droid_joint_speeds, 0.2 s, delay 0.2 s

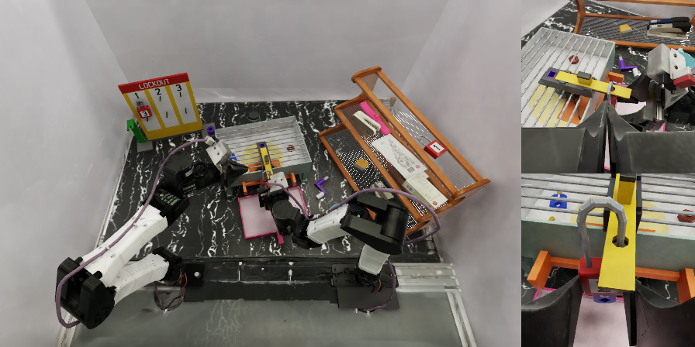R joints 65 97 30 59 47 4, 272 -3 114, 94 32 -10, 32 -95 4, 42. L joints -29 54 39 7 31 3, 246 67 261, 49 -86 -13, -87 -50 1, 0. Camera -192 2 962, 51 2 -86, 1 -100 -2

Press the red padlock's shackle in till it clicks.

[0.00, 0.00, 0.00, 0.00, 0.00, 0.00, 1.00, -0.06, 0.07, 0.00, 0.07, -0.05, -0.01, 1.00]
